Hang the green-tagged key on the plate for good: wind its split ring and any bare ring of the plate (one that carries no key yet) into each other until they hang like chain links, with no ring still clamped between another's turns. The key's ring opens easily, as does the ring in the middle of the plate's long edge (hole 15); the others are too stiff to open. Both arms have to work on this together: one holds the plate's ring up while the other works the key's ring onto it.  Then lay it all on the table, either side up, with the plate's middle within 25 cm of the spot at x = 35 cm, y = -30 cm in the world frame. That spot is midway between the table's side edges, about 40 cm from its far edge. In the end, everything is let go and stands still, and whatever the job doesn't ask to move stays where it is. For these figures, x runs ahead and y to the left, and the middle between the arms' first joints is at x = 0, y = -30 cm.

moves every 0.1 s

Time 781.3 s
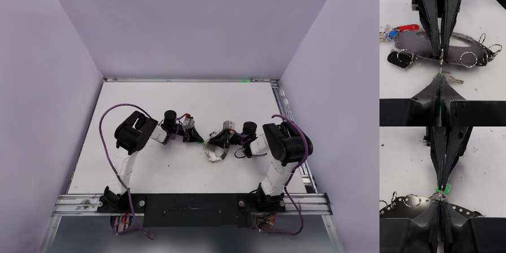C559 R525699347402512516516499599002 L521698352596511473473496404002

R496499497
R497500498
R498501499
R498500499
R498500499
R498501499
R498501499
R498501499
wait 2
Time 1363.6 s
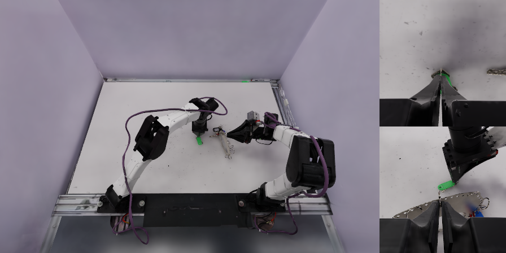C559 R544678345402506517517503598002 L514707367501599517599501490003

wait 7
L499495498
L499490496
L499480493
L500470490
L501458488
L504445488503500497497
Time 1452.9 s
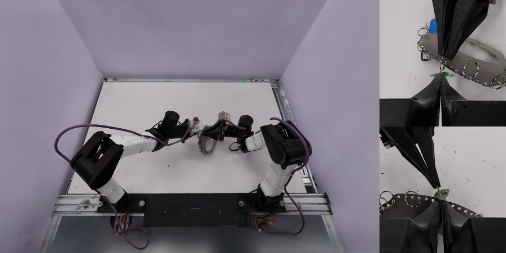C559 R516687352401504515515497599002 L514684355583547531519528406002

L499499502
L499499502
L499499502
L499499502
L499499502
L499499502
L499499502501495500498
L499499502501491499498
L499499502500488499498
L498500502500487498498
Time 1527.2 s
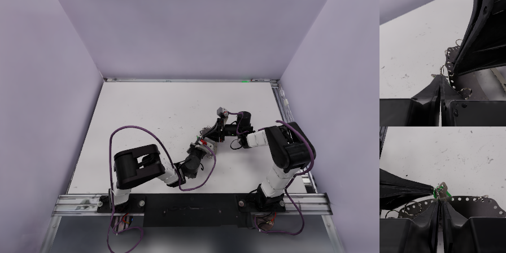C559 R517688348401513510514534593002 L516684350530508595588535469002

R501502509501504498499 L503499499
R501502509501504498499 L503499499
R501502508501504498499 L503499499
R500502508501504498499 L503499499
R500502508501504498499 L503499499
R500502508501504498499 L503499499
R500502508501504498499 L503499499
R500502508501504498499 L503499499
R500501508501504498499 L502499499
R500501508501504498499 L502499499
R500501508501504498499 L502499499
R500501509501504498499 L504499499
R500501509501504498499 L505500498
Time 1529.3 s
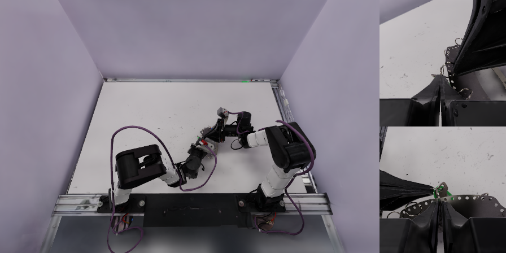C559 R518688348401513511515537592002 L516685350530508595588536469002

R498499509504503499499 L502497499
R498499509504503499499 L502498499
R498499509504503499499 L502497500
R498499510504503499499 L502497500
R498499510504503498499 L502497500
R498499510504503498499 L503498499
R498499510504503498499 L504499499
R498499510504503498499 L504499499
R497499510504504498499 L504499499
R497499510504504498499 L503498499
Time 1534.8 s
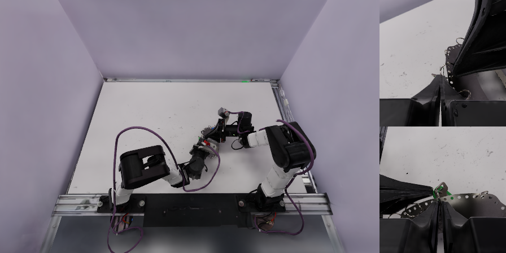C559 R518689348402514511516539591002 L518685350525508596590535474002

R492495510506502499499 L510500496500505499498
R492495510506503499499 L510500496500505499498
R492495510506503499499 L510500496500506499498
R492495510506503499499 L510500496500506499498
R492495510506502499499 L511500496500506499498
R492495510506502499499 L510500496500506499498
R492495510506502499499 L510500496500506499498
R492495510506502499499 L510500496500506499498
R492495510506502499499 L510500496500506499498
R492495510506502499499 L510500496500506499498
R491495510506503499499 L513501495500506499498
R491494511506503499499 L515502494500506499498
R491494510506502499499 L515502494500506499498
R491494510506502499499 L514501494500506499498
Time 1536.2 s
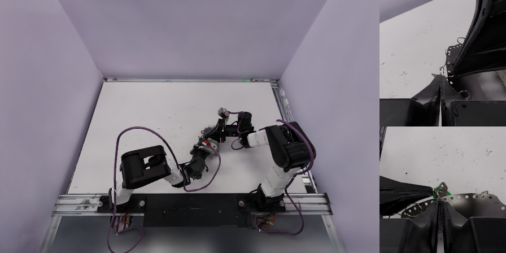C559 R519689348402514512516539591002 L518685350524508597590535475002

R491494510506502499499 L514501494500507499498
R491493510506502499499 L514500494500507499498
R491493510506502499499 L514500494500507499498
R491493510506502499499 L514500494500508499498
R491493510507502499499 L514500494500508499498
R491493510507502499499 L514500494500508499498
R491493510507502499499 L514500494500508499498
R491493510507502499499 L514500494500508499498
R491493510507502499499 L514500494500508499498
R491493510507502499499 L514500494500508499498
R491493510507502499499 L514500494500508499498
R494494509507502499499 L512500495500508499498
R496495508507502499499 L509500496500508499498
R499496507507502499499 L507500496500508499498
R498496507507502499499 L505500497500508499498
R498495507507502499499 L502500498500508499498
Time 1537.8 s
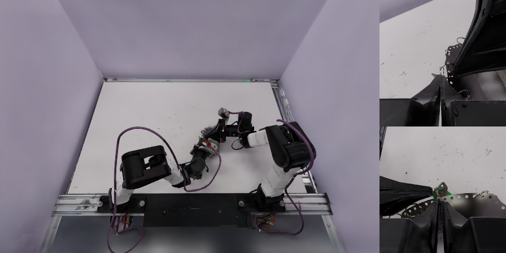C559 R519689348402514512516539591002 L518685350524508597590535475002

R497495507507502499499 L500500499500507499498
R497495507507502499499 L500500499500507499498
R497495508507502499499 L500500499500507499498
R496495508507502499499 L499500499500507499498
R496495508507502499499 L499500499500507499498
R496495508507502499499 L499500499500506500498
R496495508507502499499 L499500499500506500498
R496495508507502499499 L499500499500506500498
R496495508507502499499 L499500499500506500498
R496495508507502499499 L499500499500506500498
R496495508507502499499 L499500499500506499498
R496495508507502499499 L499500499500506500498
R496495508507502499499 L499500499500506500498
R496495508507502499499 L499500499500506500498
R496495508507502499499 L498501498500506500498
R496495508507502499499 L497502497500506500498
R496495508507502499499 L497502498500506500498
R496495508507502499499 L497502498500506500498
R496495508507502499499 L497502498500506500498
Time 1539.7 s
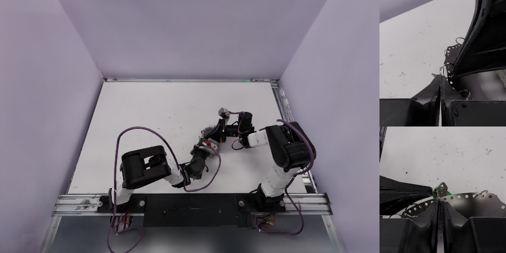C559 R519689348402514512516539591002 L518685350525507597590535474002

R496495508507502499499 L497502498500506500498
R496495508507502499499 L497502498500506500498
R496495509507502499499 L497502498499505500498
R496494510508502499499 L497501500499503500498
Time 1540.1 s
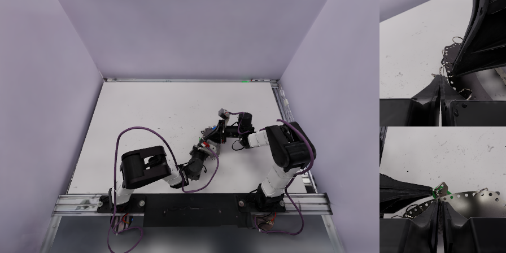C559 R519690347402515511516541590002 L519686349529507595589535470002

R495493510508502499499 L497499501
R495492511509502499499 L497499501
R495492511509502499499 L497499501
R495492511509502499499 L497499501
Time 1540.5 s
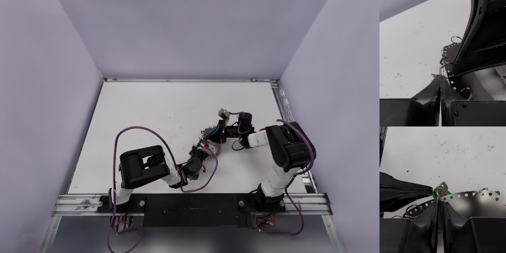C559 R519690347402515511516541590002 L519686349531508595588534468002

R495492511509502499499 L497499501
R495492511509502499499 L497499501
R495492512509502499499 L497499501
R495492512509502499499 L497499501
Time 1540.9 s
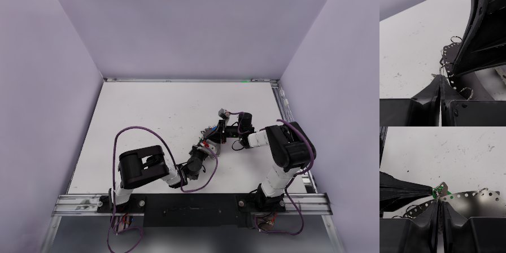C559 R519690347402515511516541590002 L519686349531508595588534468002

R495492512509502499499 L497500501
R495492512509502499499 L496501501
R495492512509502499499 L495502500
R495492512509502499499 L496502500
R495492512509502499499 L496501500
R495492512509502499499 L495501500
R495492512509502499499 L496502500
R496492512509502499499 L496501500
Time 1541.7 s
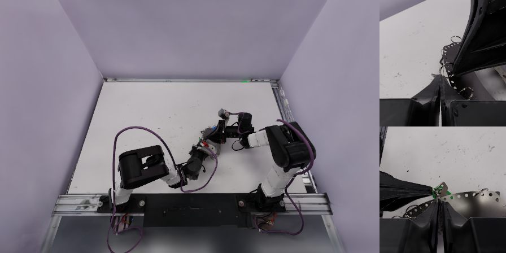C559 R519690347402515511516540590002 L518686349532508594588534467002

R496492512508502500499 L496501501
R496492512508503500499 L496501501
R497492511507503500499 L497501501
R497492511507503500499 L497501501
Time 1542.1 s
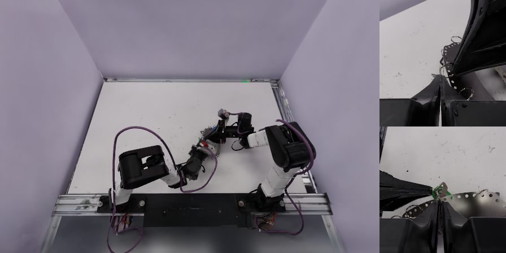C559 R519690347402515511516539591002 L518686349531508595588534468002

R497493511506503500499 L498501501
R498493511506503499499 L498502501
R498493511506503499499 L498502501
R498493511506503499499 L498502501
R498493511506503499499 L498502501
R498493511506503499499 L498502501
R498493511506503500499 L498502501
R498493511506503500499 L499502500
R498493511506503499499 L499502500
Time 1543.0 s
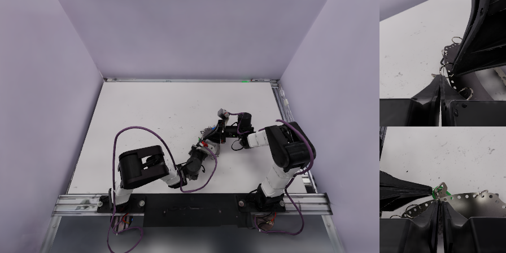C559 R519690347402514511515539591002 L518686349531508595589533468002

R498494511505503499499 L499502500
R499494511505503499499 L499502500
R499494511506503499499 L499502500
R499494511506503499499 L500502500
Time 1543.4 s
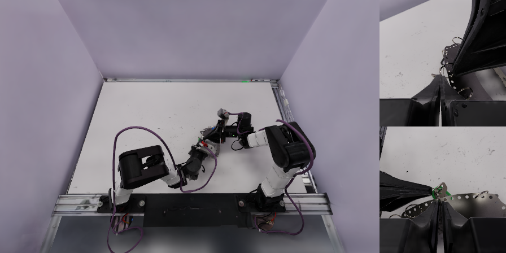C559 R518690347402514510515538591002 L517686349530508595589533469002

R499494510505503499499 L500503500
R499494510505503499499 L500503500
R500495510504503500499 L500502500
R500496509504503500499 L501503500
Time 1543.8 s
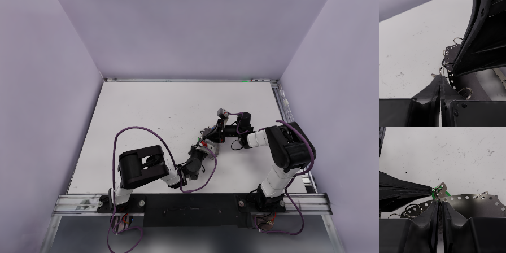C559 R518690348402515511515537591002 L517685349529507595590533470002

R501496509503503500499 L501504499
R501496509503503500499 L501503499
R501496508503503500499 L500504499
R501496509504503500499 L499505498
R501496508503503500499 L499505498
R501496508503503500499 L499505498
R501496508503503500499 L499505498
R501496508503503500499 L499505498
R501496508504503500499 L499505498
R501496508503503500499 L500505499
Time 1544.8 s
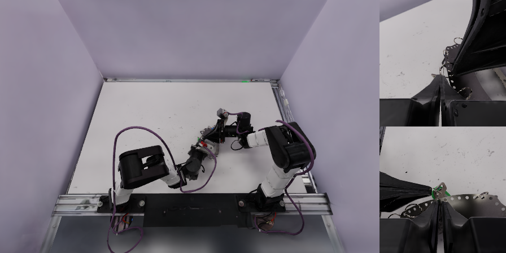C559 R518690348402515511516537591002 L517685349529507595590533470002

R501496508503503500499 L500505499
R501496508503502500499 L500504499
R501496508503502500499 L500504499
R501496507503502500499 L500504499
R501496507503502500499 L501504499
R501496506503502500499 L501504499
R500496506503501500499 L501504499
R500496505503501500499 L501503499
R500496505503501500499 L501503499
R500496505503501500499 L501503499
R500496505503501500499 L501503499
